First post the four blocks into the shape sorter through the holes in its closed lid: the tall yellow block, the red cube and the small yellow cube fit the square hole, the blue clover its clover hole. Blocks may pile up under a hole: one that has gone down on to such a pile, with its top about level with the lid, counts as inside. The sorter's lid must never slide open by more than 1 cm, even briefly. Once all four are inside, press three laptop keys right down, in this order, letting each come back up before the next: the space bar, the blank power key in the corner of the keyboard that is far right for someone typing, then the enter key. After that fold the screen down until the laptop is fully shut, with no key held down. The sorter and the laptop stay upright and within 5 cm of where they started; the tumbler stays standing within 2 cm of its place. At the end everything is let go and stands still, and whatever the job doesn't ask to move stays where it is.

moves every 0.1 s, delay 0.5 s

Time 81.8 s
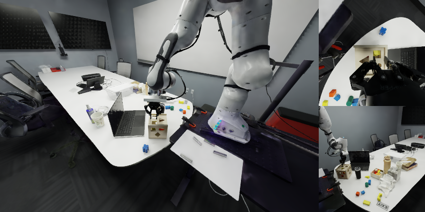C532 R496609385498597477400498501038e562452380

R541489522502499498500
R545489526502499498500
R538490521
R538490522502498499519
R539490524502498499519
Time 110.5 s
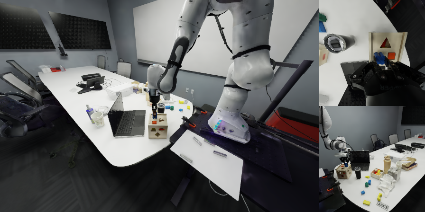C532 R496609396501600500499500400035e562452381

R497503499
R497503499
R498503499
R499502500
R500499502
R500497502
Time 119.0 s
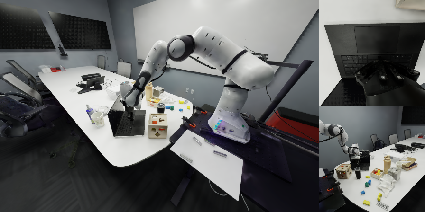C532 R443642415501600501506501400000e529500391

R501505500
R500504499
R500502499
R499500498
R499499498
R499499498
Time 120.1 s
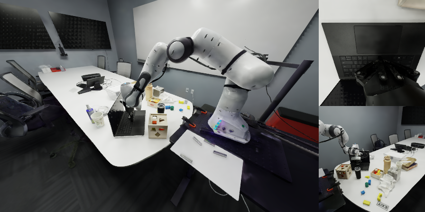C532 R443644415500600500507500400000e529502392

R500500500
R499500500
R499501500
R499503500
R500505500
R500506500
R499505500
R499503500
R499502500
R499502500
R499502500
R499502500
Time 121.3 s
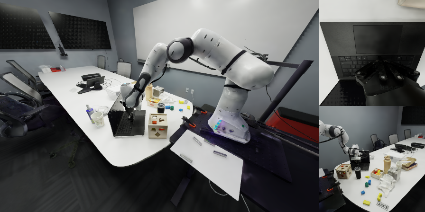C532 R443645414500600500507500400000e529503392

R499502500
R499502500
R498491500500500503500
R498481500499500506500
R493467508499500512500
R493455516498500516500
R492460526498500517500
R492470532498500515500
R490482534498500514500
R486490533498499513500
R482495533498499514500
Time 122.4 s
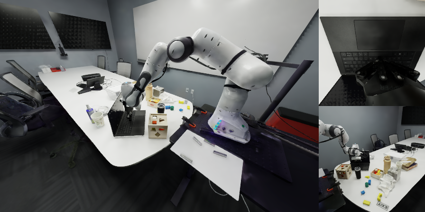C532 R439642416492600500507501400000e530501394

R477499533498500514500
R473501535498500514500
R470502537498500515500
R472503532498500513500
R473508527498500511500
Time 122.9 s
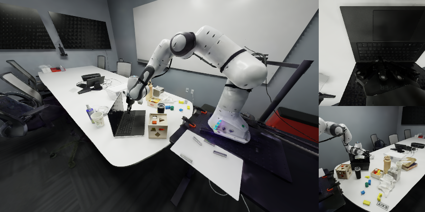C532 R433632430473596499507501400000e536498404

R474512522499500510500
R475518513499500507500
R478522506499500505500
R482521501500500503500
R485519499
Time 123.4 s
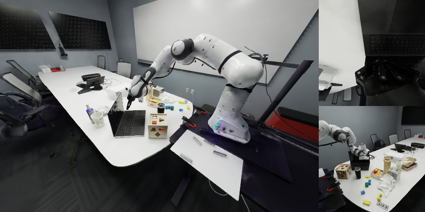C532 R426631444458591497507500400000e540507414

R487516498
R488513497
R489512496
R491509495
R493509495
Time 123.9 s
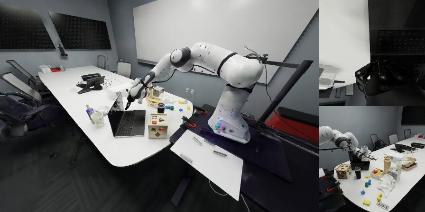C532 R421636449451587496507500400000e541518416

R495509495
R496508495
R497507495
R497506494
R497505494
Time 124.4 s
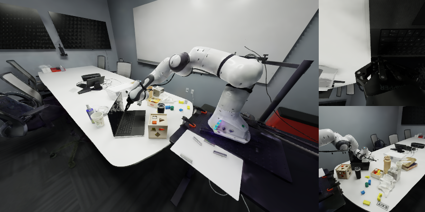C532 R418640450450587497506501400000e540524415

R497504494
R497503493
R497503493
R498503493
R498502494
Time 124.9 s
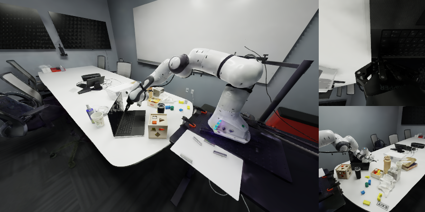C532 R418642450450586498506501400000e539526414

R499502497
hold
R501501502
R502501502
R502501502
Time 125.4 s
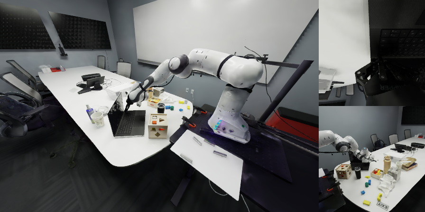C532 R417642449450587497507500400000e539527414

hold
hold
hold
hold
hold
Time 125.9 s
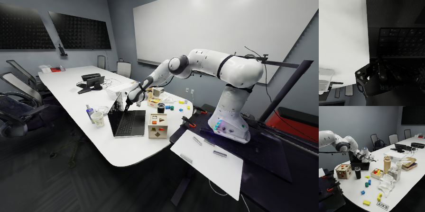C532 R417643448451587496508500400000e539528413

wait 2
R500500500
R499501500
R499502500
R499504500
R499505500
R499506500
R499506500
R499505501
R499504501
R499504501
R499504500
R500504500
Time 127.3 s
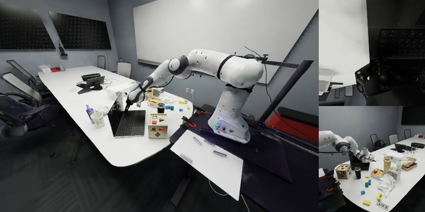C532 R417644448451587497508500400000e538528413

R500504500
R500504500
R500504500
R500504500
R500504499
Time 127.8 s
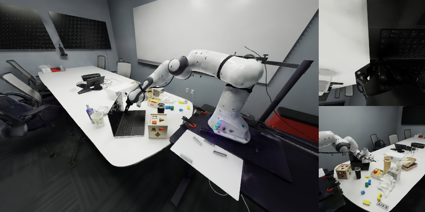C532 R417644448451587497507500400000e538529413

R500504499
R503495500500500499500
R506487500500500497500
R519479498500500493500
R531471496500500489500
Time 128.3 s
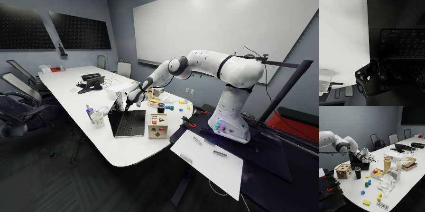C532 R417644449451587497508500400000e538528413

R537475494500500488500
R539481492500501489500
R538489492500501491500
R532493492499501493500
R525498492499501495500
R518499494499501497500
R515501495
R512500496
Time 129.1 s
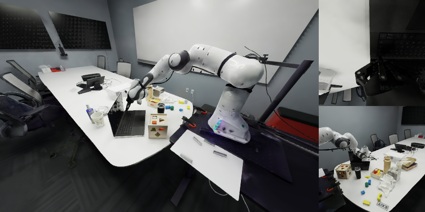C532 R422640449458591497509501400000e538520413

R510500496
R509501496
R508501497
R507501497
R506500497
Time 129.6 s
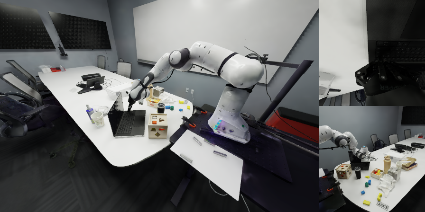C532 R427642448462592497509500400000e538517413

R505499498
R505498498
R504497499
R504497499
R504496499
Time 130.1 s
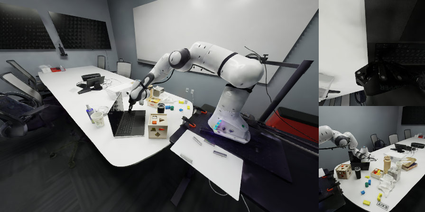C532 R428643447463593497509500400000e538517413

R504496499
R504496499
R504496499
R503496499
R502496499
R501496499
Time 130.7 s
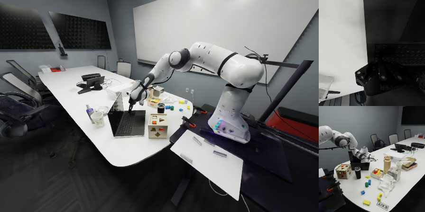C532 R428644447463593496509500400000e538517414

R500498499
hold
hold
hold
hold
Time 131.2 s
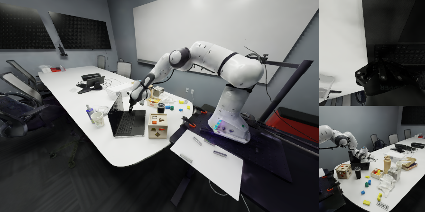C532 R429643447463593497508500400000e539516414

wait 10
R499502501
R499504501
R499505501
R498505501
R497504501
R497503501
R497503501
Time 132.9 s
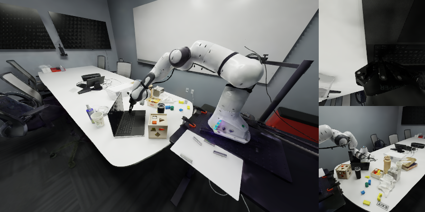C532 R429643447463593497508500400000e539515414

R497503501
R497503501
R497502501
R497502501
R497502501
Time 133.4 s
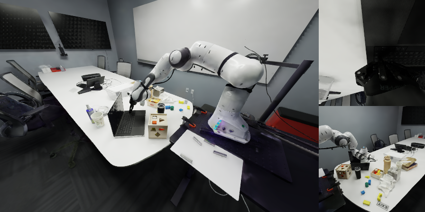C532 R430644447463593497508499400000e539516414

R497502501
R498502501
R498502500
R499502500
R499502500
R500502500
R500502500
R500504500
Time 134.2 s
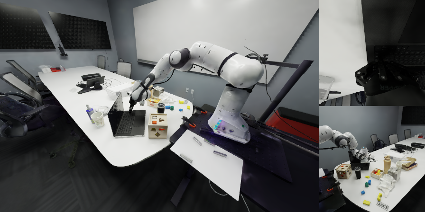C532 R429644447463593497508500400000e539517414

R500505500
R500505500
R500505500
R500505500
R500505500
R500505500
R500505500
R500505500
R500505500
R500493499501500498500
R499481498501500497500
R499459497501500494500
R501438496501500492500
R506421496501500489500
R511411495501500486500
R519432495500501488500
R523434494501501487500
R525435494501501487500
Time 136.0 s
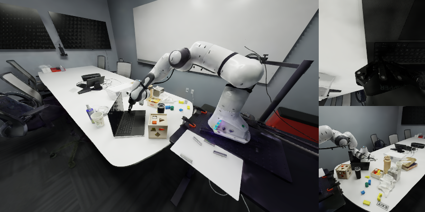C532 R427641447462592497508500400000e538515413

R525428493501501486500
R523418493501502486500
R517416492501502485500
R512417492501502485500
R496436493502502485500
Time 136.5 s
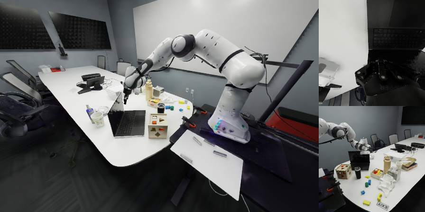C532 R422616446469595498509500400000e539499409

R482455494502502485500
R478475496502502487500
R473491500502502491500
R475501501502502494500
R480502503501501495500
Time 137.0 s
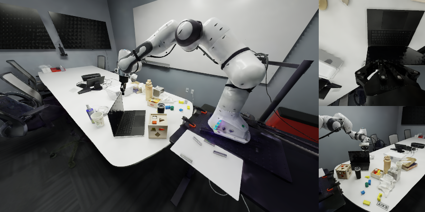C532 R423589444481598498509499400000e540488404

R479494505504502501500e482571487
R480479508504502504500
R487472506504502503500
R497479501
R502486498
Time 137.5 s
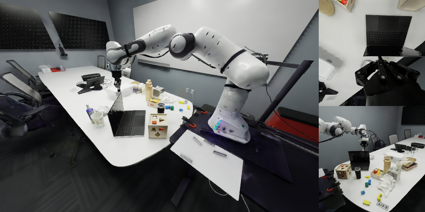C532 R417584440496600498509498400000e532501399

R504491497
R505493496
R504493497
R502495498
R502497499
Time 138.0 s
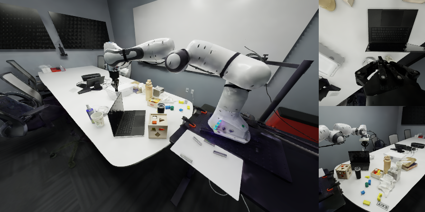C532 R411583443491600501508502400000e529516396

hold
hold
hold
hold
hold
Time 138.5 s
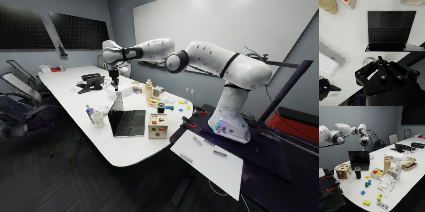C532 R412581442493600502507503400000e528518396

R495499488497499504500
R491498483496499505500
R492498479497499507500e512434505
R487504469497499511500e516420506
R484513466497500514500e520404509
R490517478497503513500e524395518
R496532488497505512500e526394529
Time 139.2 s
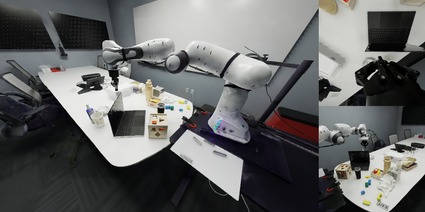C532 R412581441493600502507502400000e528518395

R500545495496506510500e527396541
R503556499497506509500e527401551
R505564500497505507500e527408560
R518563501498504505500e533399570
R530559502499504503500e538393577
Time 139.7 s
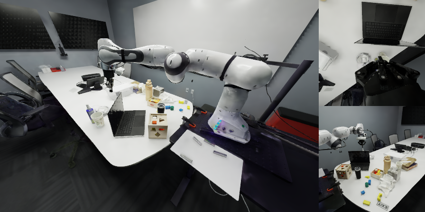C532 R406579429488599499513501401000e525525385

R542548503500503502500e544385582
R555537503501503500500e549378584
R553526502e550381584
R562522502502501501500e553378582
R570521503503501500500e556376580
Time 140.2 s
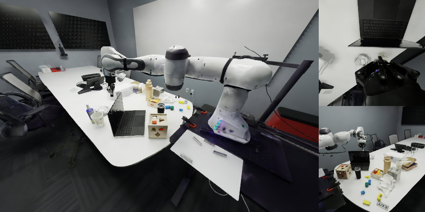C532 R406590429486599497511498401000e523523378

R569519504504500500500e556378579
R569520506504501500500e556379579
R568521509504501501500e556382579
R567522511504502503500e556385578
R566522511505502503500e556386577
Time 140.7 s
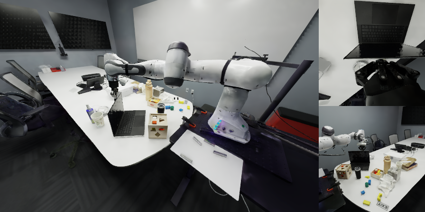C532 R411599429492599494509495401000e523518379

R566522512505502503500e555387577
R566522512505503503500e555387577
R566522512505504503500e555387577
R566522512505504503500e555387577
R566522512505504503500e555387577
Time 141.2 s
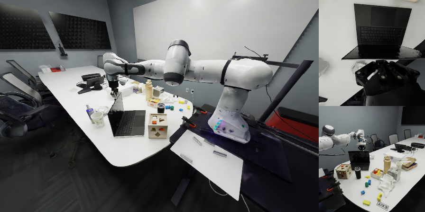C532 R413598427495600494511494401000e524516380

R566522512505504503500e555387577
R566522512505504503500e555387577
R566522512505504503500e555387577
R566523512505504503500e555388577
R566523512505504503500e555388577
R566524512505504503500e555388577
R566525512505504503500e555388577
R500500500500500500500
hold
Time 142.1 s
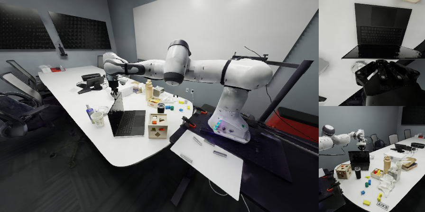C532 R413598427494600494512494401000e524515380

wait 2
R496495502501500501500e500500501
R487483506502501504500e501501505
R473465511504501509500e502501511
R457444510506500514500e504502518
R441428500507498519500e506503526
R428420478507493521500e508504532
R429432453506489517500e507505524
R439454434504486511500e505506517
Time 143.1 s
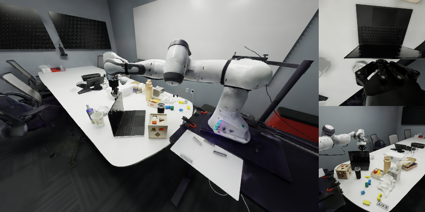C532 R413597430494600495510496401000e524515381

R441468422504484510500e507510523
R443480416504483510500e511514533
R449493414503483509500e516515545
R465515411500483505500e521514553
R487543410497484499500e525512556
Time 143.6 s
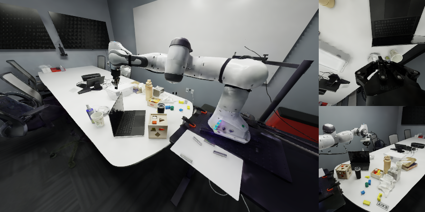C532 R408579450480598504498504400000e526515388

R497550410496485495500e521508545
R501550410496485493500e516506532
R498542408496484494500e511504520
R506556406494485492500e513503523
R504552405495485492500e511503519
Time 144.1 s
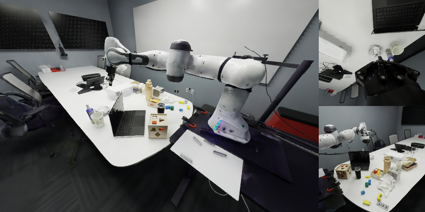C532 R398572449469595509498509400000e528517395

R504549408495485493500e510503517
R501543409495485494500e509502515
R511557409493487492500e513502521
R511555409493486492500e512502519
R510552409494486492500e511502517
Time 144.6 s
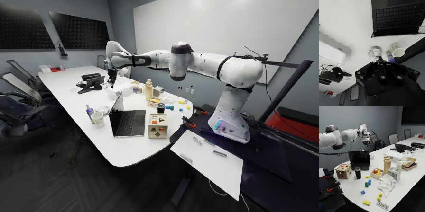C532 R400579449472596508498508400000e532518404

R507546409494485493500e509501515
R504542408494485494500e508501512
R503540407495485494500e507501510
R502540407495485494500e506501509
R511551408494485492500e509501513
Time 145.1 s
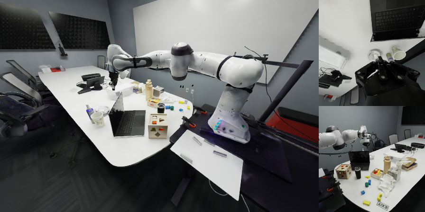C532 R402584449474596508496507400000e534519407

R509548408494484492500e507501511
R510546409495484492500e506500509
R505537410495484493500e504499506
R502531409496483494500
R499527409496483495500
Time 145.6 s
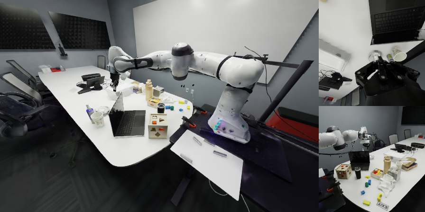C532 R404587449475597507494505400000e535519409

R498526409497483495500
R498526409497483495500
R498527409497482494500
R499526413497483495500
R500524422497485495500
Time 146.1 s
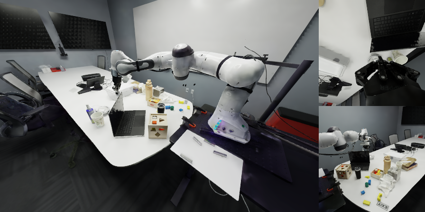C532 R407593449477597505493503400000e537520412

R501521433497487496500
R501517445498489496500
R501512457498491497500
R501509469499493498500
R501505480499496499500
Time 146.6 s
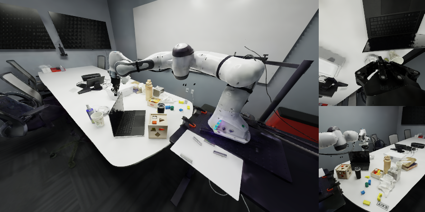C532 R407595442478598503497502400000e537519412

R501502491
R500500498
hold
R500498502
R500499502
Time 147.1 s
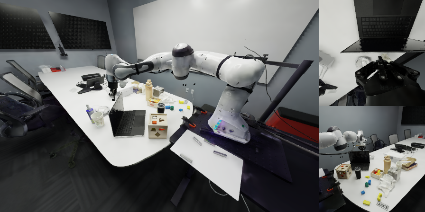C532 R407599428481598499506500400000e537519412

hold
hold
hold
hold
R511501500
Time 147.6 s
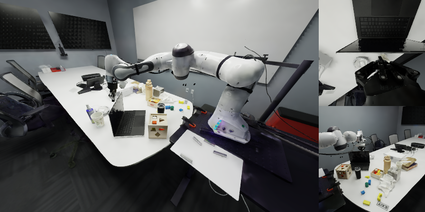C532 R407599426481598499508500400000e537519412

R522503501500499499500
R535504503
R544505505501501499500
R550507505502501498500
R554509505503501496500
R544508504503501496500
R542512504504501495500
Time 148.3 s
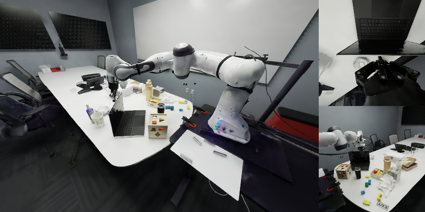C532 R410600426482598498509499400000e540518415

R541516504505501494500
R533514503505500495500
R533518503505500494500
R533520504505500494500
R527517504505501494500
